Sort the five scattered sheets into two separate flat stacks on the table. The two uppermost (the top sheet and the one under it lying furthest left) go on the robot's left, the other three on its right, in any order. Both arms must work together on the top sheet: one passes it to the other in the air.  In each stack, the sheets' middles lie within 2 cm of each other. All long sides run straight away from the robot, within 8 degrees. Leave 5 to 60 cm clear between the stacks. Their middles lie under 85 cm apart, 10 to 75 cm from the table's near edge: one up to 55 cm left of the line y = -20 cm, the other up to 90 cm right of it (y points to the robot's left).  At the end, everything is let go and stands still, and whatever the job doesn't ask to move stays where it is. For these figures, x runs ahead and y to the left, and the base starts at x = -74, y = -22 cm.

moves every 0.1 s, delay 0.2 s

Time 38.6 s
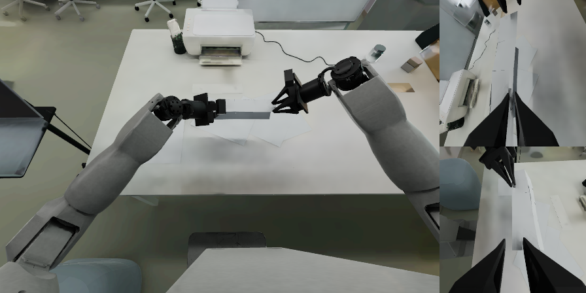C564 R554621349428569505507499600031e638612252 L499631353566558547513552416010e404621241 E500563

R521509496 L476503495500491499491
R533511495 L462501497500487500491
R526508497 L469506497499490501491
R534510497 L459504497500487500491
R521507497 L472505495499491500491
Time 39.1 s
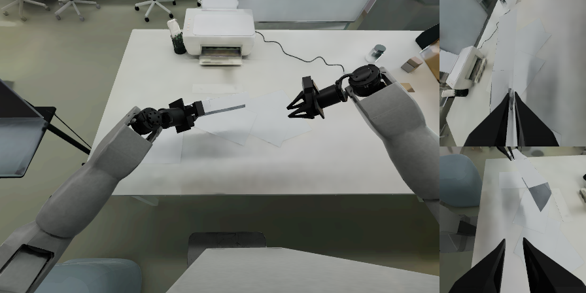C564 R568626347429570505507500600031e645610245 L480633352555559559531552420010e396620227 E500563

R528509496 L461504495499487500491
R520506497 L473505494499491500491
R525509496 L459503496500486499491
R515504498 L473505495499490499491
R520505498 L457504496499485500491
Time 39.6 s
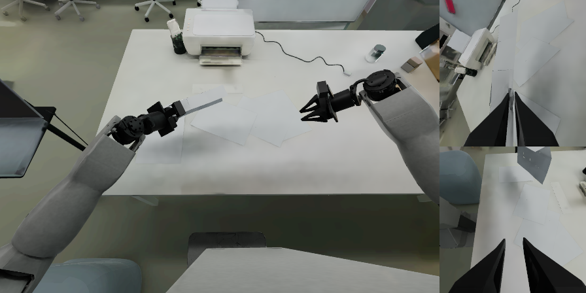C564 R579630346429570504507501600031e649607241 L464634350543558569546552428010e392618216 E500563

R521506498 L447507494498481499491
R523508497 L432503496500477499491
R514504498e509490496 L435509493499478499491
R505501498e507492498 L438511492499478498491
R503500499 L438510493499477498491
